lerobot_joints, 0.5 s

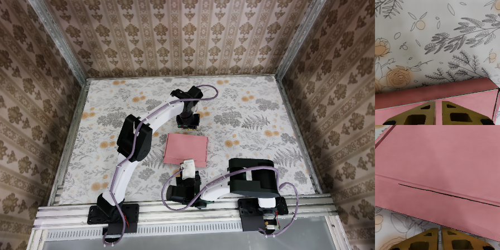R joints 84 110 43 2 57 62, 177 9 23, 86 13 -49, 14 -99 -3, 0. L joints -40 133 116 -64 10 -31, 359 -30 68, 1 -22 -97, -17 -96 22, 0. Camera -146 25 935, 52 -3 -86, -5 -100 1
{"right_j1.pos": 83.8, "right_j2.pos": 110.0, "right_j3.pos": 43.1, "right_j4.pos": 1.7, "right_j5.pos": 57.1, "right_j6.pos": 62.4, "right_grip.pos": 0, "left_j1.pos": -39.7, "left_j2.pos": 132.9, "left_j3.pos": 116.4, "left_j4.pos": -64.0, "left_j5.pos": 9.6, "left_j6.pos": -31.1, "left_grip.pos": 0}

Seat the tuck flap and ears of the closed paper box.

{"right_j1.pos": 83.1, "right_j2.pos": 106.6, "right_j3.pos": 43.3, "right_j4.pos": -2.3, "right_j5.pos": 58.1, "right_j6.pos": 61.2, "right_grip.pos": 0, "left_j1.pos": -39.4, "left_j2.pos": 135.3, "left_j3.pos": 114.5, "left_j4.pos": -61.8, "left_j5.pos": 10.2, "left_j6.pos": -30.9, "left_grip.pos": 0}
